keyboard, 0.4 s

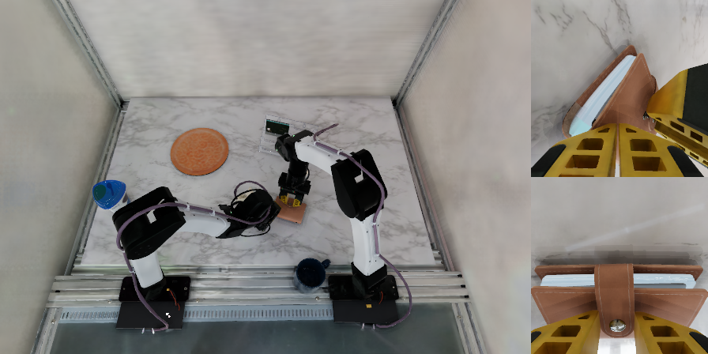R 89 920 441, -10 94 -32, 95 -1 -32, 21. L 44 921 415, 56 67 49, 51 -74 44, 0. Camera 954, 1 86 51, 100 -1 0

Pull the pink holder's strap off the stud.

R> d1 r5 w5 k6 j2 x11
